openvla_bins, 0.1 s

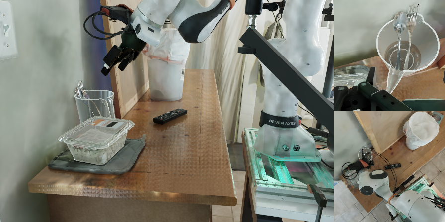R -173 -125 900, -60 65 46, 39 -27 88, 88. Camera 356, 0 -96 -29

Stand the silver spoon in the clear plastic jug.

128 128 128 128 128 128 254
